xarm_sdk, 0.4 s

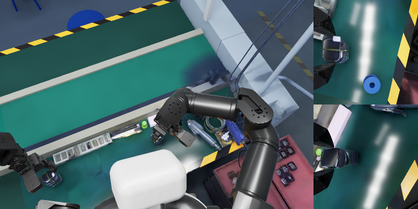R 391 -48 113, 11 14 -98, -77 64 0, 44. L 224 439 110, -14 -10 -98, -56 83 -1, 56. Camera 25 -20 1227, 42 -2 -91, -5 -100 0
right.set_servo_cartesian([390.8, -48.2, 113.1, 179.9, 10.2, -129.8])
right.set_gripper_position(405)
left.set_servo_cartesian([223.7, 438.9, 109.9, -179.5, -9.9, -146.0])
left.set_gripper_position(514)

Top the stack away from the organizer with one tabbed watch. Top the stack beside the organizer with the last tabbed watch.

right.set_servo_cartesian([394.1, -44.7, 100.8, 180.0, 10.3, -129.0])
right.set_gripper_position(284)
left.set_servo_cartesian([221.2, 443.2, 95.9, -179.4, -10.2, -145.9])
left.set_gripper_position(367)
